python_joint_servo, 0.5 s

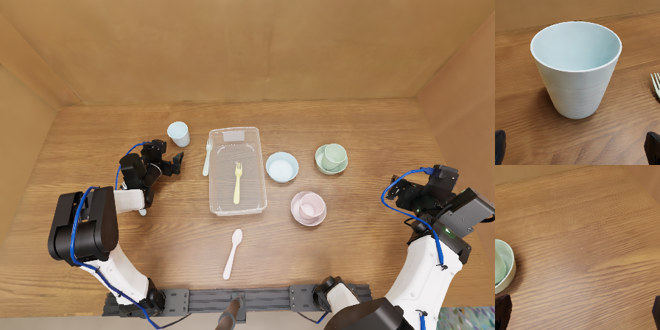R joints -52 70 51 -20 -26 -19, 281 -487 211, 77 -28 -58, -34 -94 0, 91. L joints 10 115 47 45 25 12, 489 250 61, 88 -30 -38, -32 -95 0, 92. Camera 67 -33 814, 43 0 -90, -3 -100 -1
right.servo_j([-0.909, 1.224, 0.892, -0.353, -0.456, -0.328])
right.gripper.move(0.091)
left.servo_j([0.167, 2.014, 0.814, 0.782, 0.432, 0.213])
left.gripper.move(0.092)

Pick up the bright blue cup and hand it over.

right.servo_j([-0.885, 1.150, 0.895, -0.511, -0.606, -0.488])
right.gripper.move(0.092)
left.servo_j([0.126, 2.139, 0.969, 0.768, 0.388, 0.193])
